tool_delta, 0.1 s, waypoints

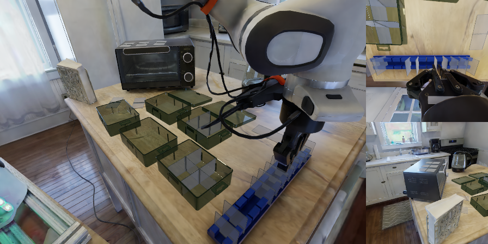R 224 331 318, 0 100 0, 75 0 66, 13. Camera 384, -2 54 84, 100 4 0

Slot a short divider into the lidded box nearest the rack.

R500500500499500500487
